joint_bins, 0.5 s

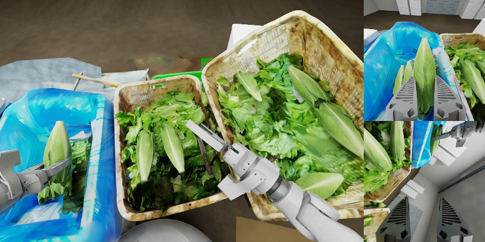R joints -62 -68 -17 -109 -70 5 -27, 553 -144 622, 71 70 0, -40 40 82, 102. L joints 69 59 -10 -130 -102 45 58, 498 342 478, 64 7 -77, 13 -99 2, 60. Camera 295 -89 1046, 55 -2 -84, -2 -100 1

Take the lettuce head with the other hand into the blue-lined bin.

128 130 129 128 127 129 129 221 124 125 157 143 152 108 118 120
